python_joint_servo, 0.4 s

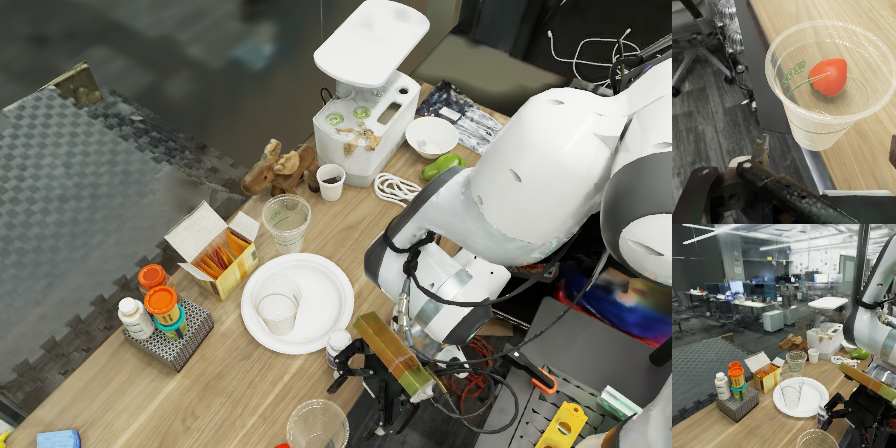R joints 9 20 -6 -152 105 133 12, 388 155 83, 24 73 -64, 94 -33 -1, 82. Camera 242 396 978, 34 -49 -80, -82 -57 0
arm.servo_j([0.163, 0.343, -0.101, -2.647, 1.827, 2.316, 0.203])
arm.gripper.move(0.082)

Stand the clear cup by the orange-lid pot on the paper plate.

arm.servo_j([0.164, 0.340, -0.100, -2.652, 1.853, 2.323, 0.188])
arm.gripper.move(0.081)
